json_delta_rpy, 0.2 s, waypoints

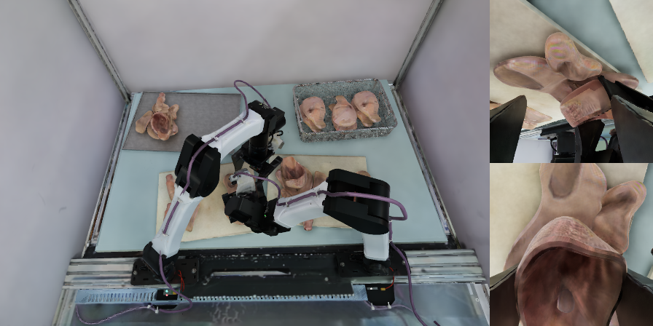R 211 68 28, 76 31 -57, 36 -93 -2, 76. L 284 43 66, -16 10 -98, -65 -76 3, 83. Camera -200 16 931, 53 4 -85, -2 -100 -6

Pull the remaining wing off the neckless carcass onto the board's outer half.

{"right": {"position": {"x": -16.1, "y": -4.0, "z": -17.2}, "rotation": {"roll": -2.9, "pitch": 4.1, "yaw": 3.0}, "grip": 0.64}, "left": {"position": {"x": -6.3, "y": -2.4, "z": -14.8}, "rotation": {"roll": 1.9, "pitch": -0.5, "yaw": 1.6}, "grip": 1.00}}
